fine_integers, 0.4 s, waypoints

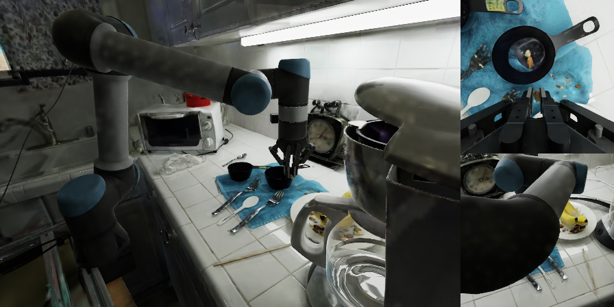R 522 -266 84, -1 0 -100, 86 -52 -1, 10. Camera 68 -681 402, 48 79 -39, 83 -55 -8
52218,-26581,8406,-27313,-15392,40,978

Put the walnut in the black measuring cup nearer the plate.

52634,-23965,8306,-26115,-17376,32,0
